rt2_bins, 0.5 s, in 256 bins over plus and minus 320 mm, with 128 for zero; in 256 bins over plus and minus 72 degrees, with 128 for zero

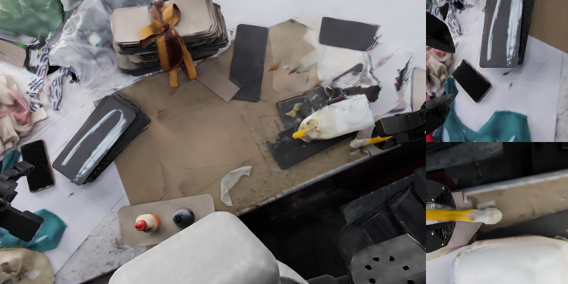R 261 -610 40, 1 14 -99, 100 -8 0, 19. L 386 414 206, 32 5 -95, -65 74 -18, 65. Camera 174 -42 1023, 22 -6 -97, -26 -96 0

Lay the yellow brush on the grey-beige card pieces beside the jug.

0 131 126 122 128 127 127 255 128 128 128 128 128 128 76
